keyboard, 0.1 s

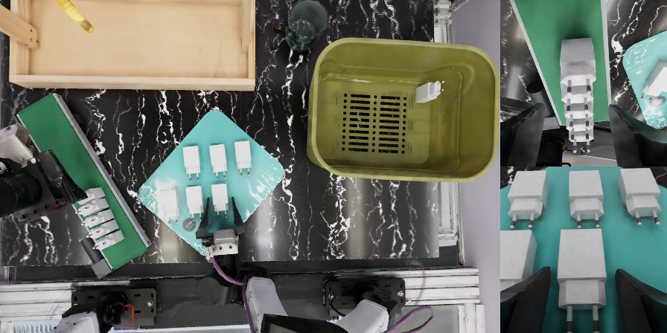R -46 721 -78, -8 8 99, 100 0 8, 56. L -340 584 -55, -1 99 12, 92 -4 40, 56. Camera 741, 4 100 1, 100 -4 0

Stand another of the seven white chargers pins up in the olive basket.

R> r1 w1 e1 j1 x3
